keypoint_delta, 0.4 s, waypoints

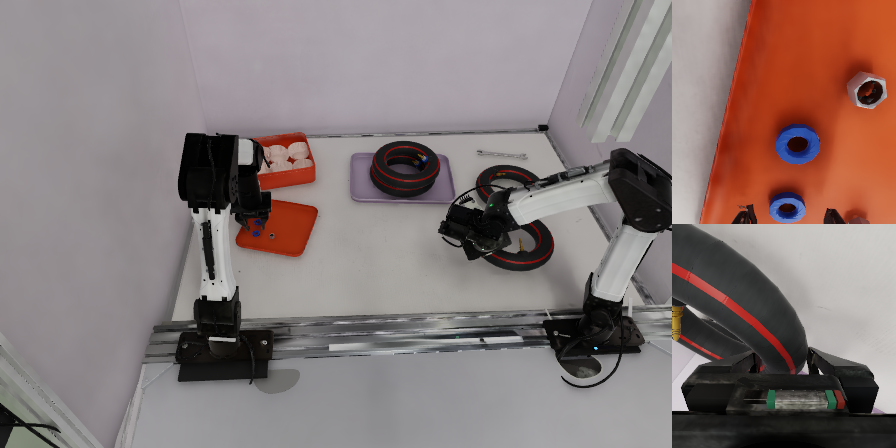R 355 867 803, 22 75 62, -90 40 -17, 43. L -212 911 902, 0 100 2, 100 -1 9, 32. Camera 939, 0 71 71, 100 0 0

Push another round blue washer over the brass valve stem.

R499484500485504503504492508 L500511497504501492495500492
